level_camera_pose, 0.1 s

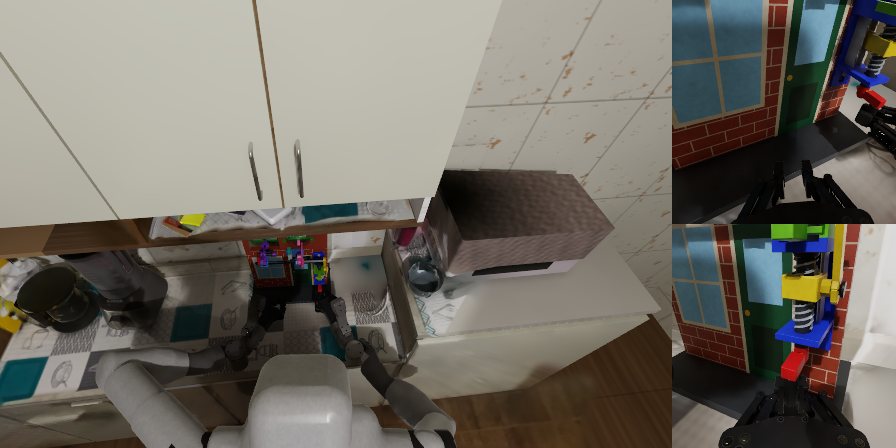R -39 1150 620, -48 -1 88, 88 0 48, 12. L -176 1152 580, 42 27 87, 91 -16 -39, 18. Camera 1231, 2 77 63, 100 -2 0
R490788405452499588588500548012 L456788395542527587591484461018

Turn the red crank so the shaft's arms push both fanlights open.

R487787405451499587587500549000
